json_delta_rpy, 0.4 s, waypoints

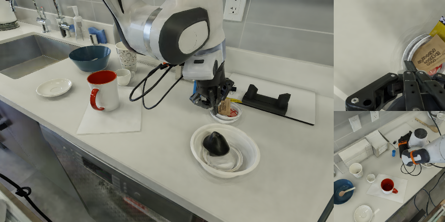R 535 -309 40, 20 -17 -96, 79 -55 26, 2. Camera 84 -421 396, 66 41 -63, 52 -85 0

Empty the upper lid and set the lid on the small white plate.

{"arm": {"position": {"x": -1.5, "y": 0.8, "z": 24.9}, "rotation": {"roll": -0.8, "pitch": -9.8, "yaw": 0.1}, "grip": 0.00}}
